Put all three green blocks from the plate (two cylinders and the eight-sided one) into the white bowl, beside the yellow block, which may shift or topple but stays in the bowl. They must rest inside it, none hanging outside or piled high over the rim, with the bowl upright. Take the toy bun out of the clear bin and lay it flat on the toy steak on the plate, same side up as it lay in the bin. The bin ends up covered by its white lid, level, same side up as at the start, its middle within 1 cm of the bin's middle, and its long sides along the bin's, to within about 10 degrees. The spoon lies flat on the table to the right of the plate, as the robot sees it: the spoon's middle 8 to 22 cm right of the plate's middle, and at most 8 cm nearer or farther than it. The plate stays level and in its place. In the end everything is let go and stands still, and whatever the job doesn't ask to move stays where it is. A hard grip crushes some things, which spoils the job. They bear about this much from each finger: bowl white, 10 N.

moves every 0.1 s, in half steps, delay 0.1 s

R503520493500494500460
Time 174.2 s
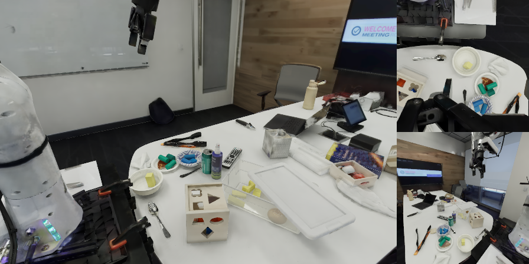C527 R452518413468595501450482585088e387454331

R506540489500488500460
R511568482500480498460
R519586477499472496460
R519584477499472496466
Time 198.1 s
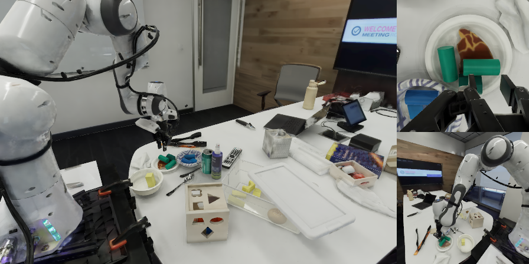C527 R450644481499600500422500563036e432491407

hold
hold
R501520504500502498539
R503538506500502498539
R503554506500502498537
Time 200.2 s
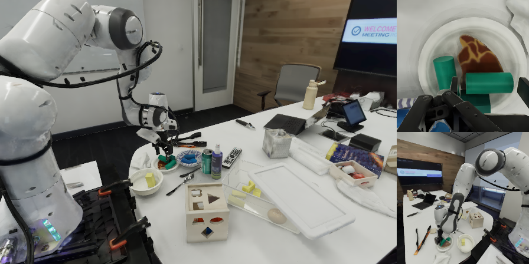C527 R451657481499600500423500564075e434500412

R502514510
R501508506
R502502502
hold
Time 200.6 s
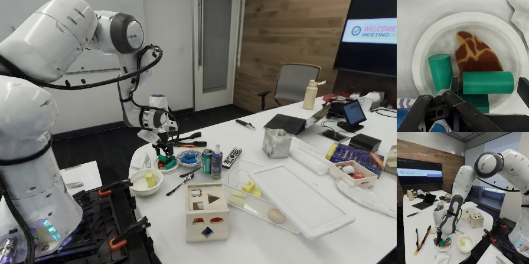C527 R451660482500600500423500564075e434503413

R500496498
R499496496
R499496496
R499496496
R499496496
R499496496
R499496496
R499496496
R499496496
R497496496
R497496496
R499496496
R499496496
R499496496
R497496496500500500460
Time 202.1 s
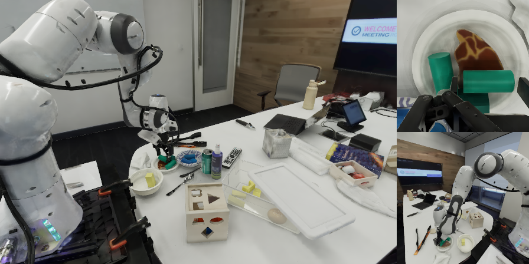C527 R451660482500600500423500564075e434503413

R499498496500500500460
R499498496500500500460
R500500498500500500460
R500500500500500500460
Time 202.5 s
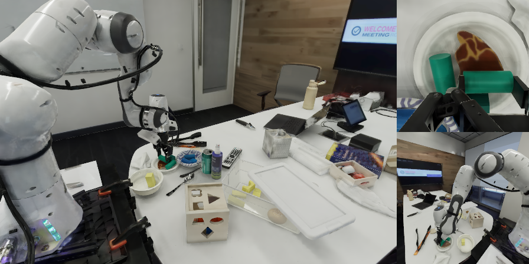C527 R451659482500600500423500564059e434503413

R500500502500500500460
R500500502500500500460
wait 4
R500482502
R500464502
R499432496500496500490
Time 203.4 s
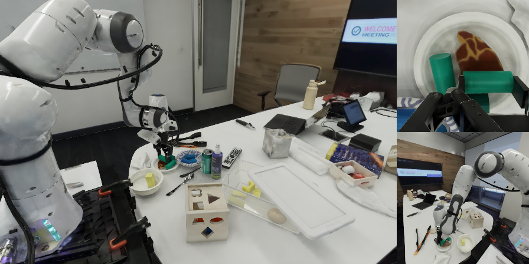C527 R451658482500600500423500564059e433501413

R496406488500492500490
R489394455498476500490
R482392426498464502490
R476420401499456504490
